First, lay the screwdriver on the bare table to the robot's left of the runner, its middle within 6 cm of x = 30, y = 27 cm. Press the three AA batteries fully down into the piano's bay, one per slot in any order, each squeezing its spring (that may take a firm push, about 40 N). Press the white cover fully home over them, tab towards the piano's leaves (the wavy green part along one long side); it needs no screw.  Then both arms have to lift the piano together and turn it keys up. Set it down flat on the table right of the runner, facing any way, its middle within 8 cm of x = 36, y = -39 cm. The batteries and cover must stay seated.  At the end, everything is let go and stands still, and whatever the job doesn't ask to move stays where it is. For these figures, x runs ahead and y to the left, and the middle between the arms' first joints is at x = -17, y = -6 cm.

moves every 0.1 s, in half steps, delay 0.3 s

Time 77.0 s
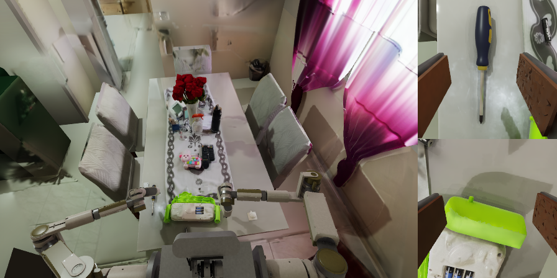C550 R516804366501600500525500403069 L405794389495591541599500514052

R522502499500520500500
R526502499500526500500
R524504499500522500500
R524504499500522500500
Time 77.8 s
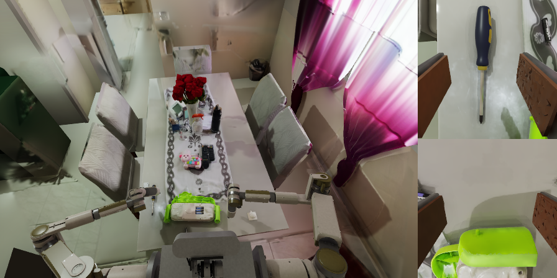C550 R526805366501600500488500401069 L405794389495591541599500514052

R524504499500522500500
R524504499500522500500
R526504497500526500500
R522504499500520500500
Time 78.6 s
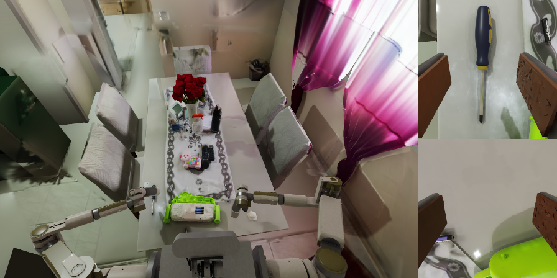C550 R536807365500600500454500411069 L405794389495591541599500514052

R526506499500526500500
R522506499500522500500
R524506499500522500500
R524506497500526500500
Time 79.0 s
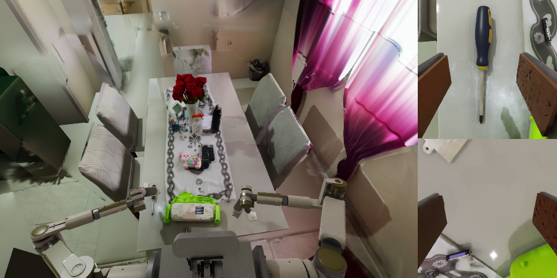C550 R541808365501600500441500420069 L405794389495591541599500514052

R524506497500522500500
R524506499500522500500
R526508499498526500500
R522506499500522500500
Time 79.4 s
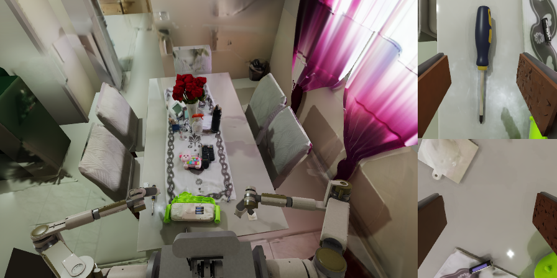C550 R547809365501600500425500434069 L405794389495591541599500514052

R522506499500520500500
R520506499500520500500
R520506499500518500500
R516506499500514500500
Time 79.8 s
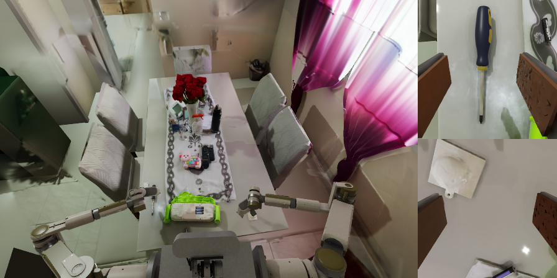C550 R551810365500600500416500446069 L405794389495591541599500514052

R514504499500514498500
R512504499500514500500
R512504501500512500500
R514504501500510500500
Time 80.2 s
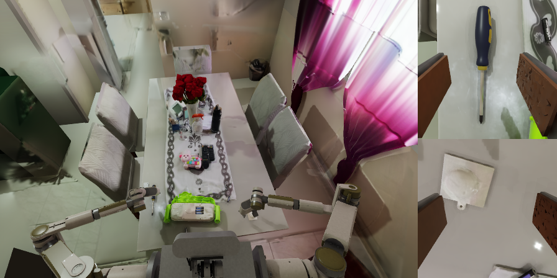C550 R555812365500600500409500460069 L405794389495591541599500514052

R510504498500510500500
R510504498500510500500
R506502500500506500500
R506502500500506500500
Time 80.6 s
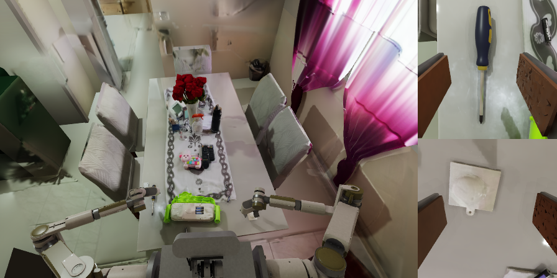C550 R558813364501600500405500468069 L405794389495591541599500514052

R506502500500506500500
R508502498500506500500
R506502498500506500500
R504502500
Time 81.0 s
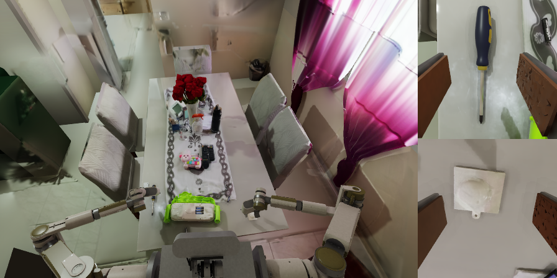C550 R559813364500600500404500473069 L405794389495591541599500514052

R504502500500504500500
R504502498500506500500
R504502500
R504502500500504500500
